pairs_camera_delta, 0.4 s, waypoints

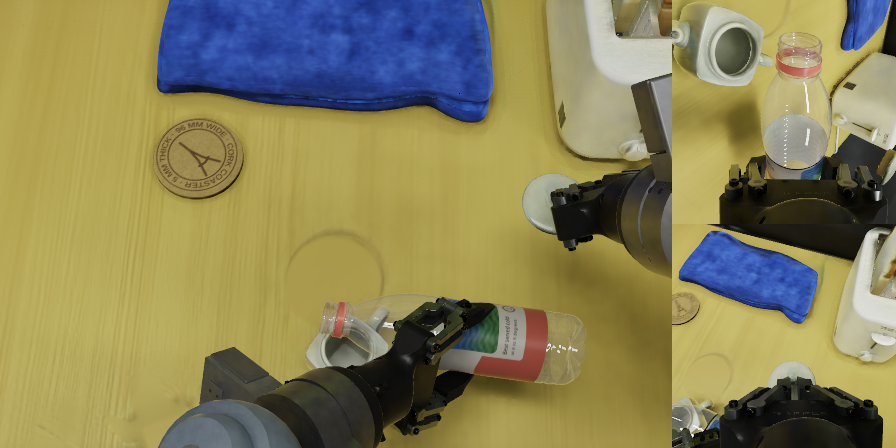R 181 -22 799, -15 -9 98, 96 -27 12, 8. L 121 98 846, 64 -21 74, 17 -90 -40, 60. Camera 932, 0 -40 -92

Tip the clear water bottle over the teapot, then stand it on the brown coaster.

R: position x=+0 y=+0 z=+0 rotation rx=+0.1 ry=+0.0 rz=+0.0 grip=-8 | L: position x=+12 y=+4 z=+9 rotation rx=-3.4 ry=+0.2 rz=-3.5 grip=-10
